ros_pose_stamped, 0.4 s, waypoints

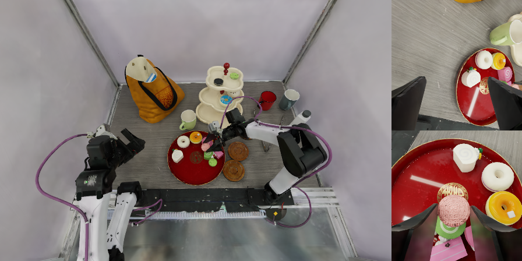R 225 -21 103, -27 91 -32, 96 29 1, 42. L 175 289 217, 80 1 -60, 36 -81 47, 86. Camera -116 16 854, 50 2 -87, -1 -100 -2
right_pose: {position: {x: 0.2246, y: -0.0207, z: 0.1030}, orientation: {x: -0.483, y: -0.654, z: -0.351, w: 0.464}}
right_gripper: {position: 0.0425}
left_pose: {position: {x: 0.1751, y: 0.2895, z: 0.2171}, orientation: {x: 0.849, y: 0.281, z: 0.427, w: 0.135}}
left_gripper: {position: 0.0864}

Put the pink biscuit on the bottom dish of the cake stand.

right_pose: {position: {x: 0.3363, y: -0.1561, z: 0.0964}, orientation: {x: -0.624, y: -0.554, z: -0.411, w: 0.367}}
right_gripper: {position: 0.0274}
left_pose: {position: {x: 0.1751, y: 0.2893, z: 0.2173}, orientation: {x: 0.849, y: 0.280, z: 0.428, w: 0.135}}
